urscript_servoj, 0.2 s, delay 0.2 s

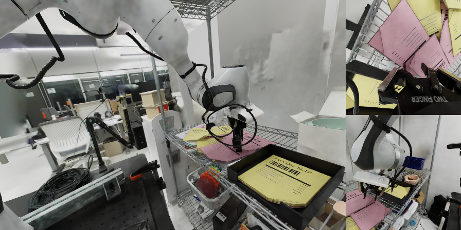R joints 13 52 -6 -93 28 155 38, 722 98 39, 21 14 -97, 77 59 25, 56. Camera 308 -266 342, 32 92 -23, 92 -36 -16
servoj([0.2318, 0.9111, -0.1127, -1.6252, 0.4864, 2.7132, 0.6610])
rq_move(95)

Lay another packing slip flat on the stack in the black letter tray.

servoj([0.2116, 0.9467, -0.0937, -1.5822, 0.4849, 2.7075, 0.6628])
rq_move(94)
